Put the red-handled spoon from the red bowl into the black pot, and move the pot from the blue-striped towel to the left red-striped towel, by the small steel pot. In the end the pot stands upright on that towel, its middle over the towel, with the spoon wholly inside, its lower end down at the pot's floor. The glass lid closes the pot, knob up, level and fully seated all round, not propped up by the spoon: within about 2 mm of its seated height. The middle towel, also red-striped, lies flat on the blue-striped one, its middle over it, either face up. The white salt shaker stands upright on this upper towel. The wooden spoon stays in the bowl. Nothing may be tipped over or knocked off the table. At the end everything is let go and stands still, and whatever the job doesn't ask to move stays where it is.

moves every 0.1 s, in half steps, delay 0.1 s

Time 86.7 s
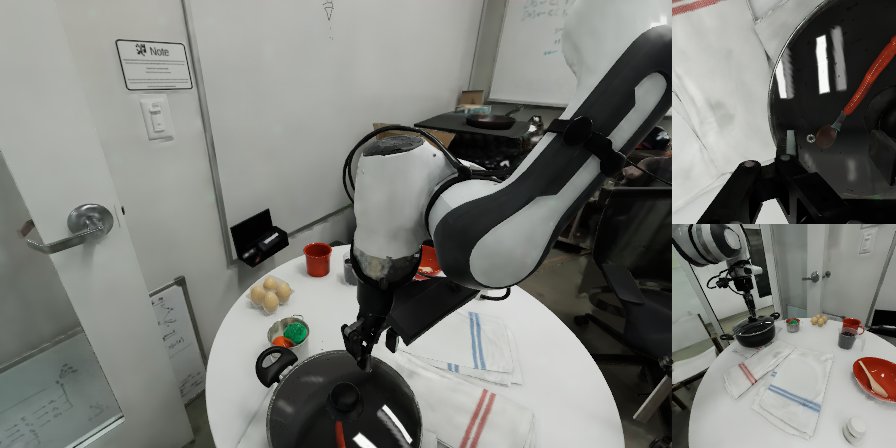C527 R519612340503600501421503439057e607471325

R566520537497476506500
R566518541499476506500
R565518545499476506500
R565518545499478506495
R565518545499478506495
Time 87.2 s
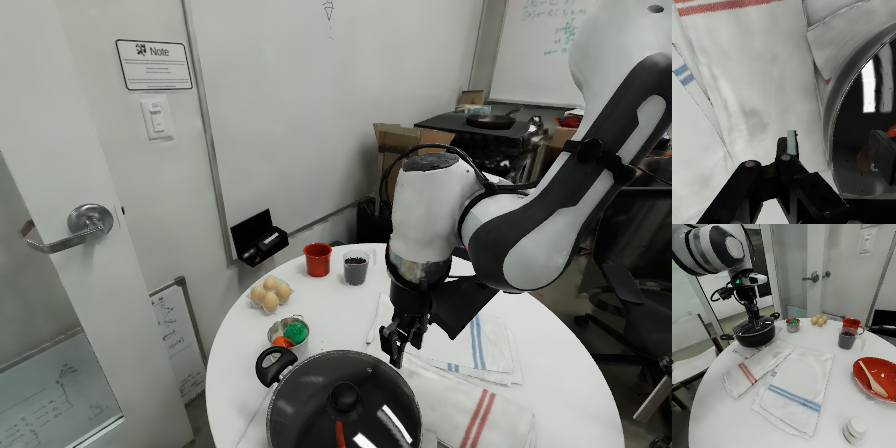C527 R533619348503600500428502431056e611471331

R565518545499476506494
R563520544499476506500
R563520544499476506500
R559522544499478506500
R537514529499482506500
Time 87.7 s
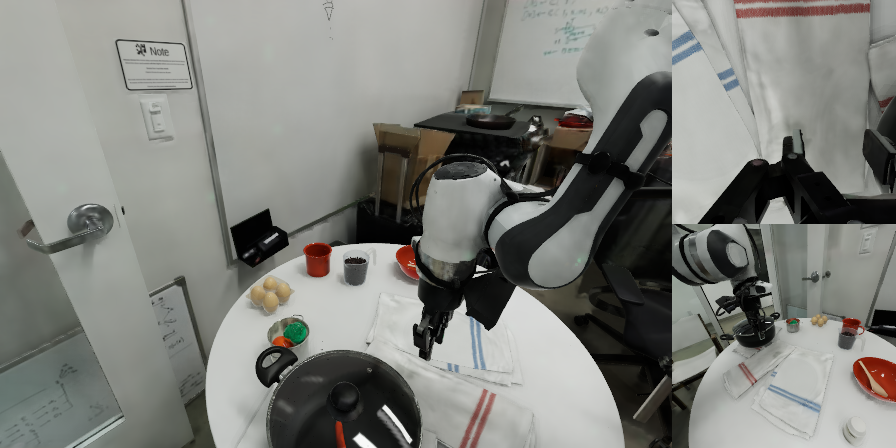C527 R547624356503600500436502424049e616471337

R532514526499484506500
R524514523499484508500
R524516523499484508500
R518514522499486508500
R515514519499486508495
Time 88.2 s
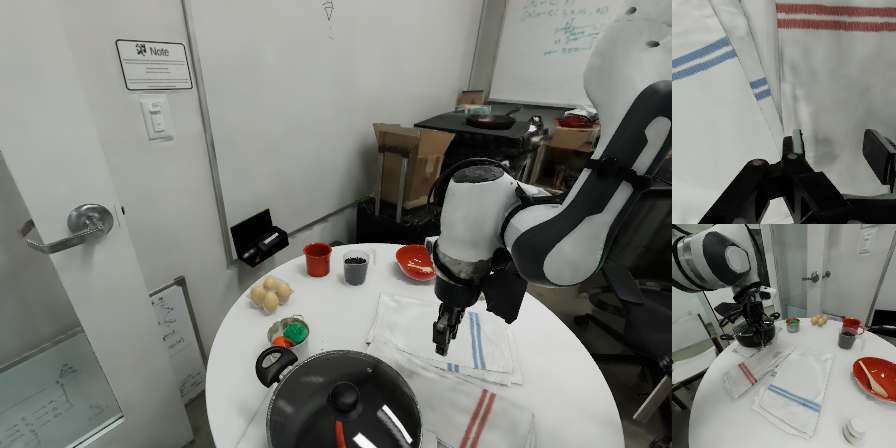C527 R555627361503600500441502420049e619471340

R509514516499488508495
R505512515499488508500
R504512513499490506500
R501512514499490506500
R501512514499490508500
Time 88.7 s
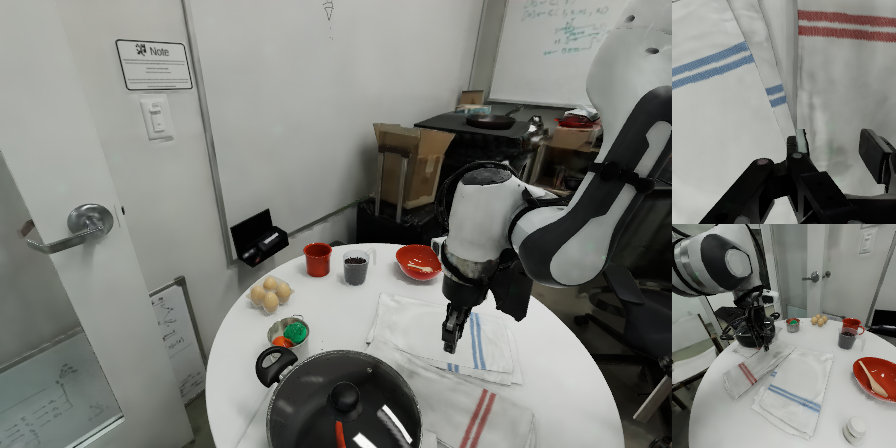C527 R559629364503600500443502418044e621472342

R501512514499490508500
R498510512499490508500
R494508509499492508500
R491506504499492508500
R489504504500494508500
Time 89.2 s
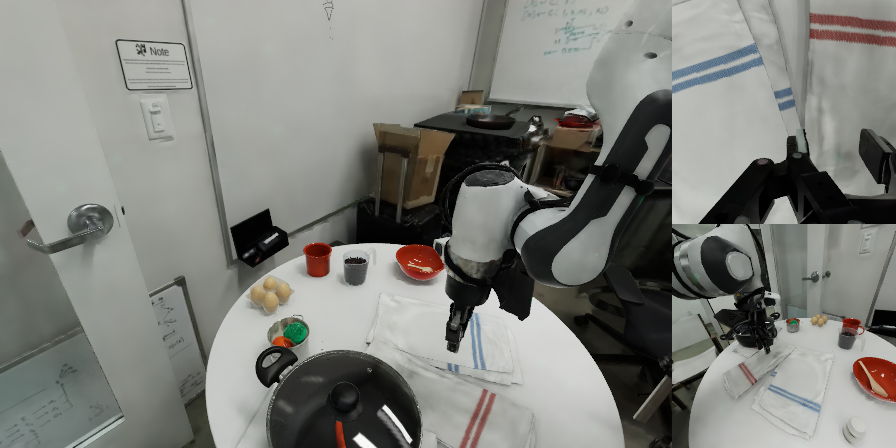C527 R561630365503600500445502417044e622472343

R489504504500494508500
R489504504499494506500
R491504504499494504500
R493502503
R493502503
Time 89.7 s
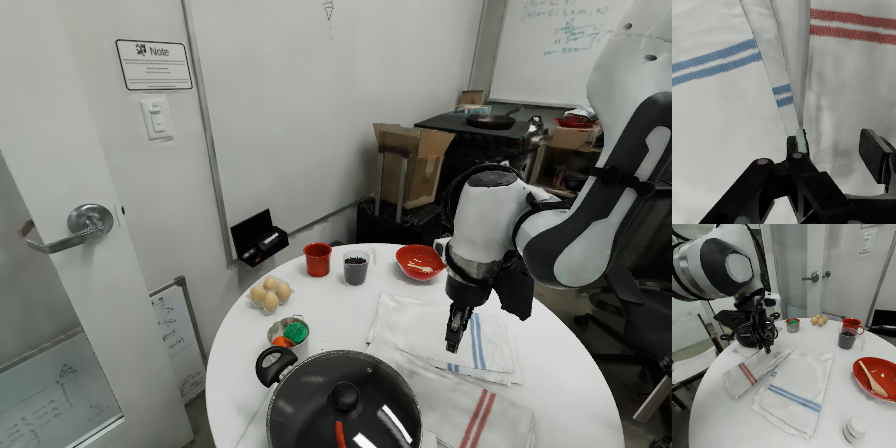C527 R561630365501600500447501415044e622473343

R495502503
R495502503
R495502503
R496500501
hold
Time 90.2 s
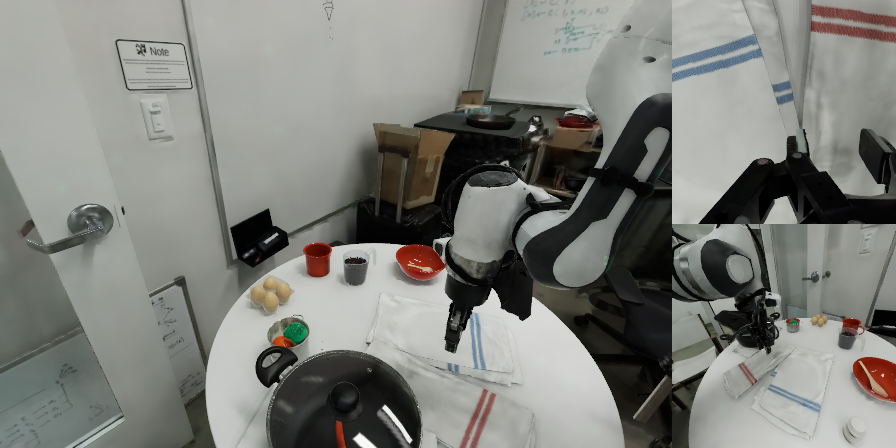C527 R560630366500600500448500415044e622473343

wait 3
R500524500500502500500
R504546503
R506572503500506500500
R505588507500506500500
R500572508
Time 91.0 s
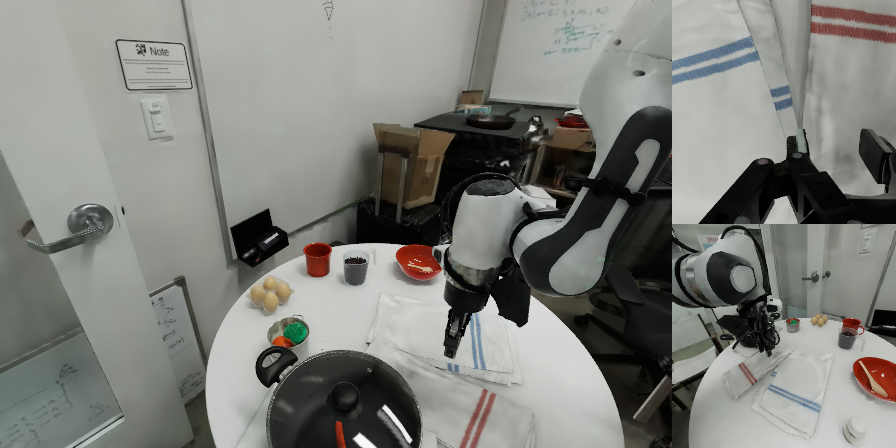C527 R560634365500600499447499415044e621476344

R497566507
R494558509
R494552509506502501500
R494542509506502501500
R497536507
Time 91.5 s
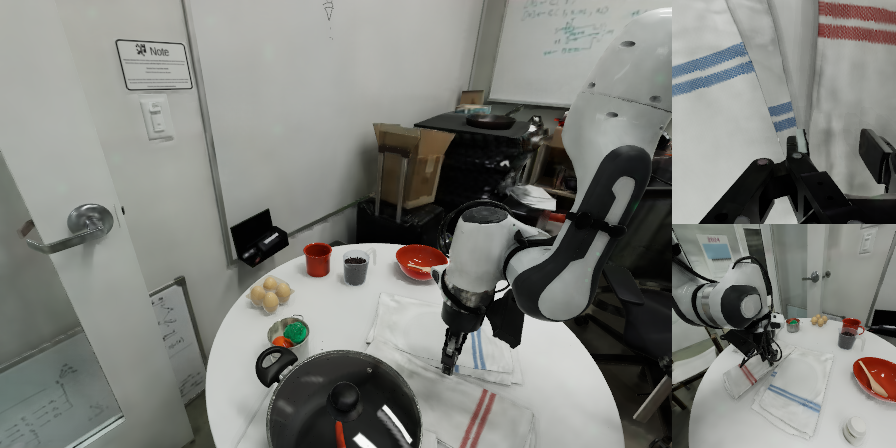C527 R561647365500600498446498416044e618487347

R497530507
R496526509
R496524509
R499522508
R499522508
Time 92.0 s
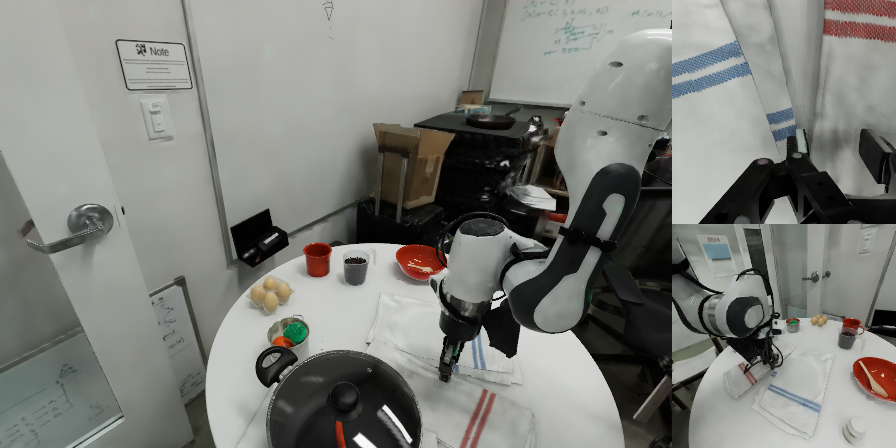C527 R561652366500600498446498416044e617492347

R499522506
R499516506
R499510506
R499506506
R499504508
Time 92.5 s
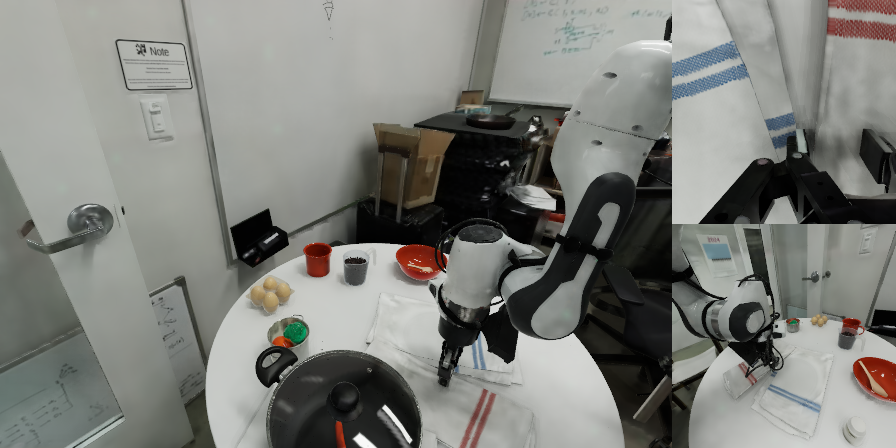C527 R561655366500600498446498416044e616495347

R499504506
R501504504
R504504503
R504502503
R504502503
